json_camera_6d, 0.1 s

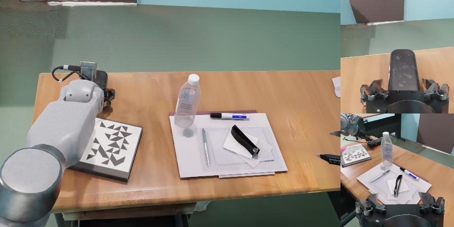R 379 75 870, -70 -8 71, 63 -55 56, 88. L -240 -69 1141, -10 -13 99, 99 7 11, 87. Camera 872, 12 -63 -76
{"right": {"position": [0.379, 0.075, 0.870], "rotation": [-0.345, -0.835, -0.429, 0.626, -0.545, 0.557], "gripper": 0.088}, "left": {"position": [-0.240, -0.069, 1.141], "rotation": [0.078, -0.990, -0.119, 0.992, 0.065, 0.107], "gripper": 0.087}}

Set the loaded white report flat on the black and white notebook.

{"right": {"position": [0.379, 0.075, 0.870], "rotation": [-0.345, -0.835, -0.429, 0.626, -0.545, 0.557], "gripper": 0.088}, "left": {"position": [-0.239, -0.070, 1.140], "rotation": [0.078, -0.990, -0.119, 0.992, 0.066, 0.105], "gripper": 0.088}}
